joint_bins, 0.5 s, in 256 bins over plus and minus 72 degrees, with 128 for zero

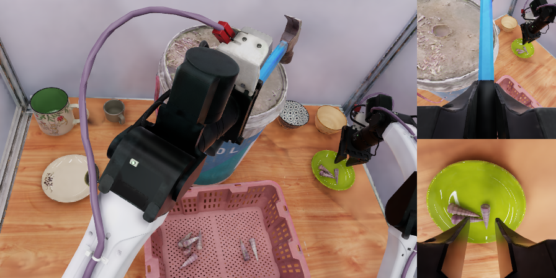R joints -15 136 122 -60 -1 1, 480 -432 61, 27 -5 -96, -28 -96 -2, 33. L joints -36 96 133 -53 4 -4, 340 40 476, 73 -62 -29, -63 -77 9, 21. Camera 6 193 867, 56 -19 -81, -10 -98 16

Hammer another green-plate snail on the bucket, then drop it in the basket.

128 128 128 128 129 128 98 128 128 128 128 128 128 0
